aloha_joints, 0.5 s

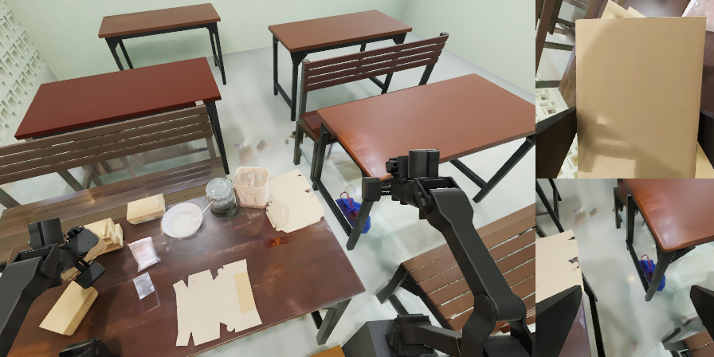R joints -1 70 74 -44 0 1, 354 -407 275, 76 -1 -65, -2 -100 -1, 86. L joints 11 58 47 -41 -13 57, 266 492 166, 56 34 -76, -46 -64 -62, 82. Camera -111 -55 854, 67 -2 -75, -6 -100 -3
[0.193, 1.008, 0.825, -0.709, -0.226, 0.988, 0.96, -0.024, 1.228, 1.284, -0.762, -0.007, 0.009, 1.00]

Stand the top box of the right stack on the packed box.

[0.286, 0.612, 0.519, -0.837, -0.380, 0.786, 0.92, -0.024, 1.228, 1.284, -0.762, -0.007, 0.009, 1.00]
